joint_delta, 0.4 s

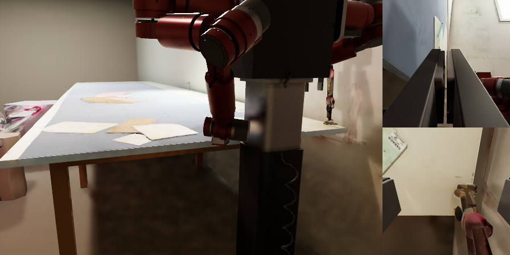R joints 155 -123 117 116 87 140 -76, 298 -434 169, -3 -3 -100, 3 -100 3, 78. L joints -7 -112 121 -107 64 -43 -94, 110 115 83, 79 -60 -11, 8 -7 99, 1. Camera -811 572 273, 92 -32 -21, -32 -95 0

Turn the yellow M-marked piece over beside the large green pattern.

R500500500500500500500499 L497502504499498503503499
